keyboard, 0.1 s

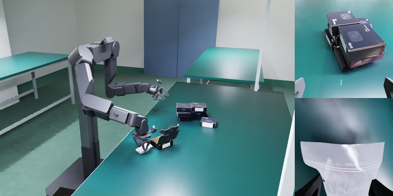R -30 821 1393, 5 100 -4, 60 -6 -80, 57. L 141 708 1968, 88 35 -32, -35 0 -94, 99. Camera 851, 0 34 94, 100 0 0

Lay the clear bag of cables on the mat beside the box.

R> a1 f3 s1 x5
